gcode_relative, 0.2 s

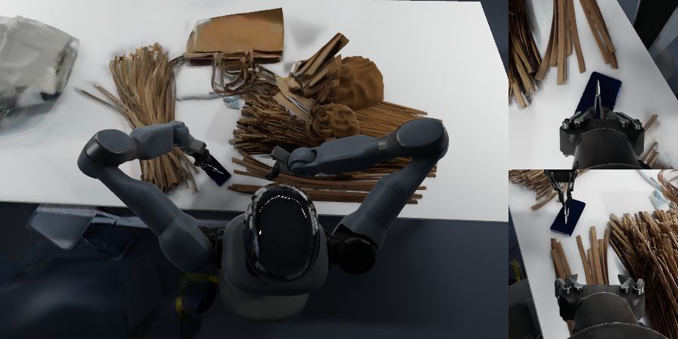R 363 -7 123, 24 36 -90, 89 -46 6, 84. L 391 268 41, -15 -31 -94, -91 41 1, 14. Camera -22 38 1215, 33 2 -95, 1 -100 -2

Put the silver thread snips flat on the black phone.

T1 G91 G1 X1.5 Y-9.0 Z3.4 A-0.7 B0.3 C0.6 S79.8
T2 G91 G1 X-0.7 Y-0.6 Z-4.6 A-0.1 B0.1 C-0.3 S0.0
